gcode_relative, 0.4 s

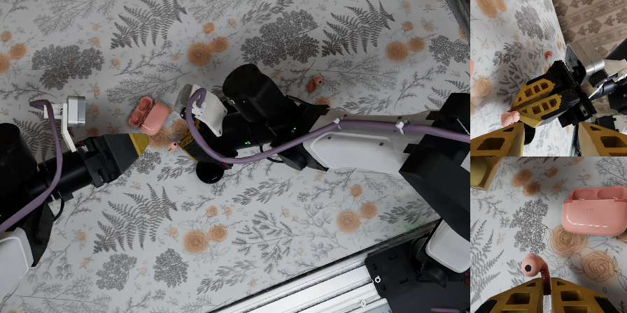R 318 2 40, 25 78 -56, 79 -51 -35, 5. L 329 69 111, 16 -95 -26, -32 -30 90, 38. Camera 133 -6 762, 18 -8 -98, -36 -93 1

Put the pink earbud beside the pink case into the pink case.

T1 G91 G1 X5.4 Y5.8 Z20.8 A2.7 B-3.4 C0.6 S0.0
T2 G91 G1 X-0.5 Y0.4 Z-0.6 A0.0 B0.0 C0.0 S37.1
